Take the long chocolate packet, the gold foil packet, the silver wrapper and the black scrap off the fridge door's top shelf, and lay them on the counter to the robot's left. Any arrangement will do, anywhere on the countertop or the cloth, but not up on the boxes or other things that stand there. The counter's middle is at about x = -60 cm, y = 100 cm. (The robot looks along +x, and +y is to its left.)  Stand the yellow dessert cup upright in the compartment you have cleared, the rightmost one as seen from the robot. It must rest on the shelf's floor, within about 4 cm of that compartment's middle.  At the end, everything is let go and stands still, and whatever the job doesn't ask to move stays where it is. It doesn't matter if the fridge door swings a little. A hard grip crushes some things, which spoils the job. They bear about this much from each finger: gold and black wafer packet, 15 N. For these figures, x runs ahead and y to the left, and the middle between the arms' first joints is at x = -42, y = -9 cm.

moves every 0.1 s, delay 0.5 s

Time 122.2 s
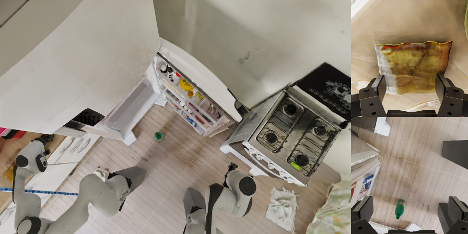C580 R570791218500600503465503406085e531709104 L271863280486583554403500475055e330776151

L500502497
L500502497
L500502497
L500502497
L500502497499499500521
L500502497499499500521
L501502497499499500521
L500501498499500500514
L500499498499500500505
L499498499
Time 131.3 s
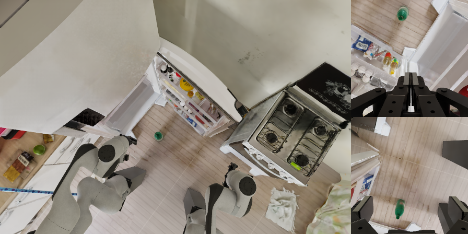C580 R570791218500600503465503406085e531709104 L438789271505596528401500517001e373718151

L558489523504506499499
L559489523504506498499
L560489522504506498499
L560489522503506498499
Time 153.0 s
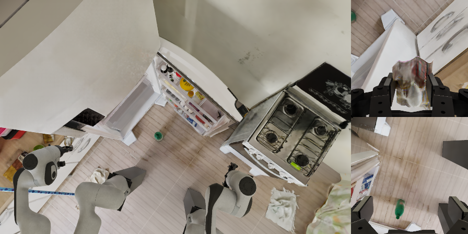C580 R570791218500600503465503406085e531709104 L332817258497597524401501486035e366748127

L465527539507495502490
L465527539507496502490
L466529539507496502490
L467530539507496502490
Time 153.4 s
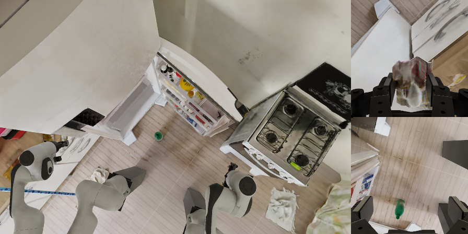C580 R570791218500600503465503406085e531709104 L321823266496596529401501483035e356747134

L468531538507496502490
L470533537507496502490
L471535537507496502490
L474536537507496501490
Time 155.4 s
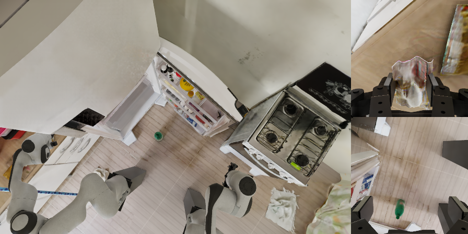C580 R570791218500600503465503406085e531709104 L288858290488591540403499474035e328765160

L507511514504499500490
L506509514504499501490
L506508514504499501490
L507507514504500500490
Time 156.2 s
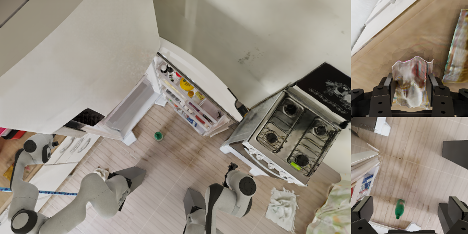C580 R570791218500600503465503406085e531709104 L288862290488591540403499474035e327767161

hold
L499501498
L500501498
L500501498
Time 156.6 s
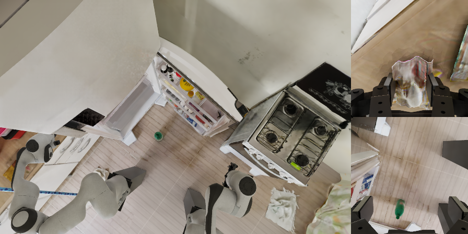C580 R570791218500600503465503406085e531709104 L289863293488589543403500474035e326768162

L500501498
L500501498
L500501498
L500500498
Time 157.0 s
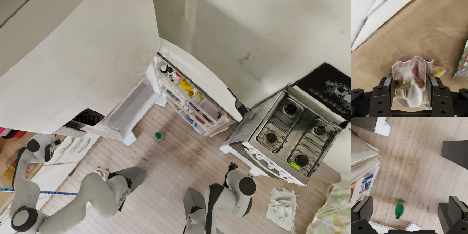C580 R570791218500600503465503406085e531709104 L289863294488589544403500474035e326769162

L500500498
L500500498
L500500498499500500520
L500500498499500500520
L500500498499500500520
L500500498499500500512
L500498499
L500496501
L500496501
L500496501
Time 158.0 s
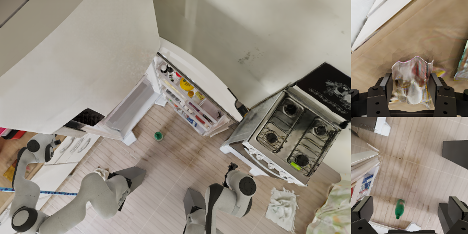C580 R570791218500600503465503406085e531709104 L289864293488589544404500474050e326769162

L500496501
L500497500
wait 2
L501490498
L501479498
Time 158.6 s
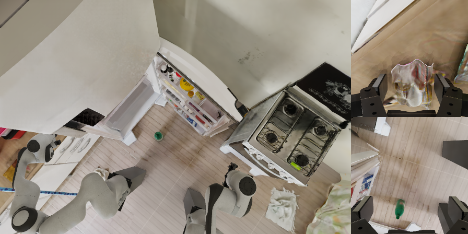C580 R570791218500600503465503406085e531709104 L289864293488589544404500474054e326769162

L506459494
L513445489
L514457488
L513475487
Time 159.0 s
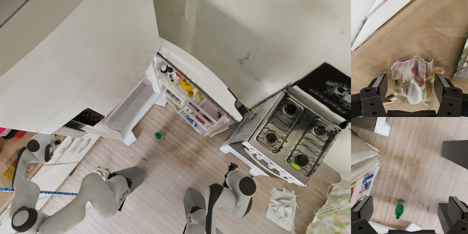C580 R570791218500600503465503406085e531709104 L289863294488589544404500474054e326768162

L511494489
L509502493
L508503496
L507503497
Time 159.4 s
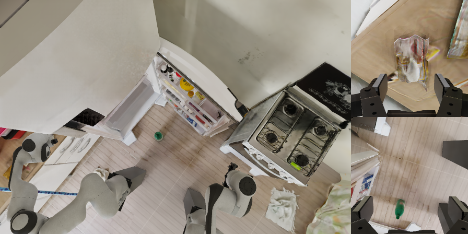C580 R570791218500600503465503406085e531709104 L289849294487588545404500472054e328764160

L505502497
L502502497
L500501498
hold
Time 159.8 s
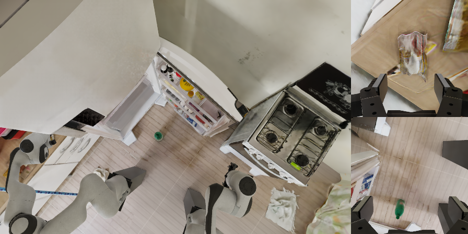C580 R570791218500600503465503406085e531709104 L291847292486589544404499473054e330760158

hold
hold
hold
L510493493499501500500
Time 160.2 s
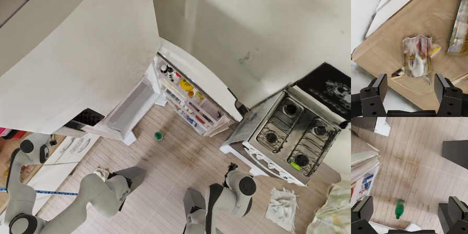C580 R570791218500600503465503406085e531709104 L292848291488589543404500474054e330760157

L521485485497502499500
L529478478496502499500
L533473472495502500500
L534472468494503500500
L535473467493503500500
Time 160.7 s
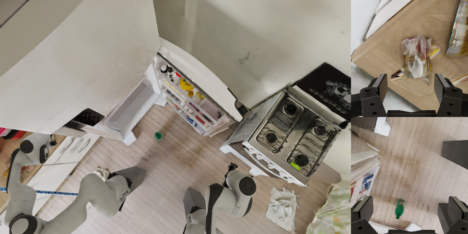C580 R570791218500600503465503406085e531709104 L292848291488589543403500474054e331759156

L535474468493503500500
L535474469493503500500
L534474470493503500500
L534473471494502501500
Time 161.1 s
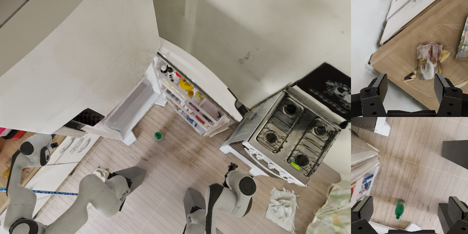C580 R570791218500600503465503406085e531709104 L301842286491591541403501476054e336754152

L533473471494502501500
L533473471495502501500
L538469467494503500500
L542464464494503500500
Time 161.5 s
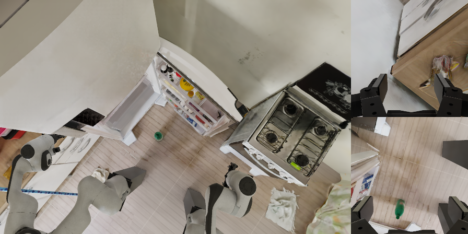C580 R570791218500600503465503406085e531709104 L312834277494593535402502480054e345747145

L546460462494504500500
L548457461495504501500
L549456462495503500460
L549455463496503500460
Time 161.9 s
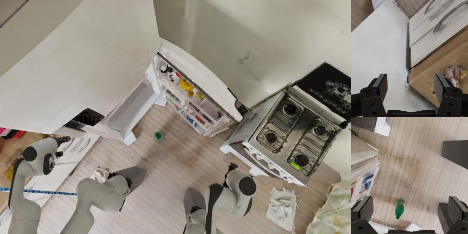C580 R570791218500600503465503406085e531709104 L323827269496596529402501482054e355743138

L549454464497503500460
L549453465498503501460
L549452467499502501469
L550452469500501502478
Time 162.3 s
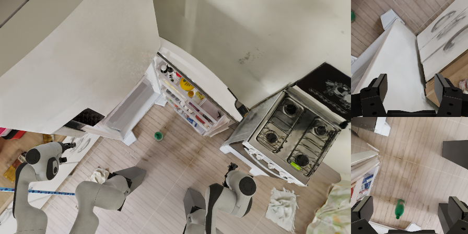C580 R570791218500600503465503406085e531709104 L338817258498598519401501486050e367742130

L547458478502501502487e516534481
L543464486503500502500e510526487
L540470491503499502500
L539475497503498502500
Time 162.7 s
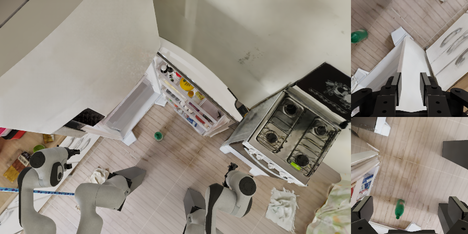C580 R570791218500600503465503406085e531709104 L354806248500599511400502490013e376748123

L541478502504499502500
L542479506504500502499
L544481510505500502499e481501506
L544483513505500502499e479496508
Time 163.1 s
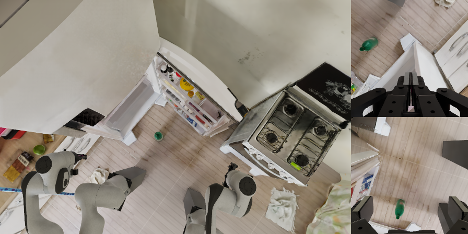C580 R570791218500600503465503406085e531709104 L369795243501599510400502495001e380753119

L544484516506500502499
L543486522507501502499
L544488526507501501499
L544489527507501501499
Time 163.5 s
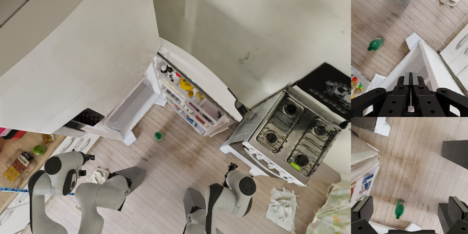C580 R570791218500600503465503406085e531709104 L382791244501599511400501497001e379753120

L544490528507501501499
L544490529507501501499
L544490530507502501499
L545490530507502500499
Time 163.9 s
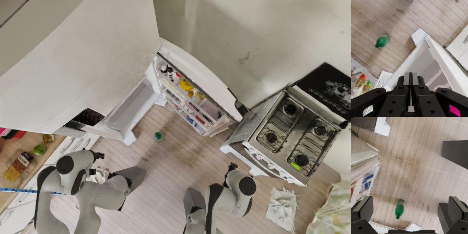C580 R570791218500600503465503406085e531709104 L395788248501599514400501501001e374749123

L546489531507502500499
L546488531507502500499
L547487530506502500499
L549486530506503500499e499460541
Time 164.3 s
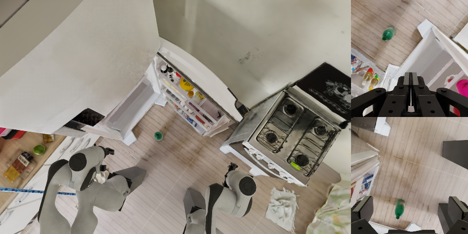C580 R570791218500600503465503406085e531709104 L408788254501598518400500505001e370741129

L550486530506503500499e501461543
L552486529506504499499
L552487528506504499499
L552487528506504499499
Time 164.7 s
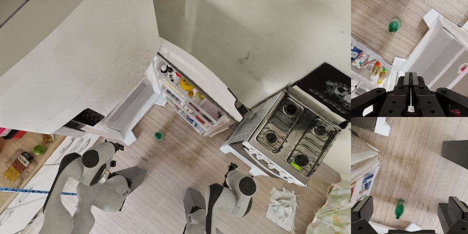C580 R570791218500600503465503406085e531709104 L420789261502597523400500509001e369731137

L553487527505504499499
L554487527505505499499
L555488526505505499499
L557488526505505499499
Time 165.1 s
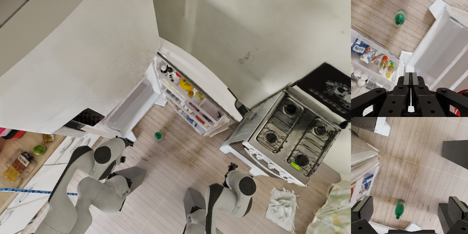C580 R570791218500600503465503406085e531709104 L433789268504596526401500515001e370721148

L558488525505505498499
L559488525504505498499
L559488524504506498499
L560488524504506498499
